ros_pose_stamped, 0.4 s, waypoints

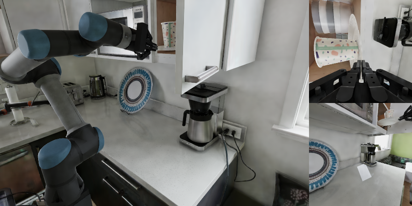R 393 -181 593, 97 0 -26, -26 0 -97, 3. Camera -190 -679 636, 71 61 -35, 64 -76 -3
pose: {position: {x: 0.3926, y: -0.1808, z: 0.5928}, orientation: {x: -0.563, y: 0.559, z: -0.430, w: 0.431}}
gripper: {position: 0.0027}

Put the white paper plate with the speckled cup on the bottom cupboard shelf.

pose: {position: {x: 0.4438, y: -0.1983, z: 0.5826}, orientation: {x: -0.562, y: 0.561, z: -0.426, w: 0.433}}
gripper: {position: 0.0000}
